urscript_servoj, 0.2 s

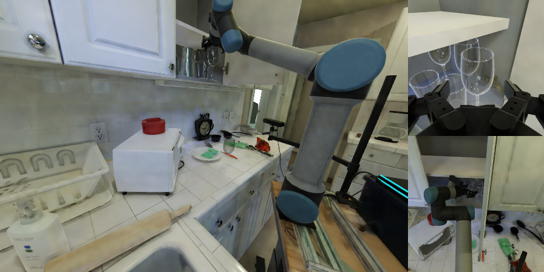R joints -201 -91 71 -130 -135 22, 510 -236 646, 33 -88 -34, -94 -35 0, 83. Camera 252 633 429, 30 -90 -31, -94 -33 6
servoj([-3.5062, -1.5866, 1.2329, -2.2757, -2.3527, 0.3764])
rq_move(6)

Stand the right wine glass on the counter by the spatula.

servoj([-3.5624, -1.5564, 1.2253, -2.3241, -2.3034, 0.3390])
rq_move(5)
